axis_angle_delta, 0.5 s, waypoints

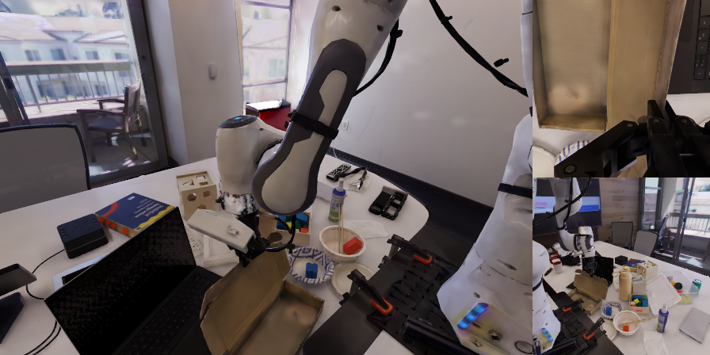R 410 261 188, 0 -2 -100, 95 31 -1, 6. Camera 45 526 662, 65 -59 -48, -66 -75 2

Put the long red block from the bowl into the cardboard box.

position: 0.6 0.5 -0.9; rotation: 0.82 -0.25 -0.51 0.4; gripper: 5.6
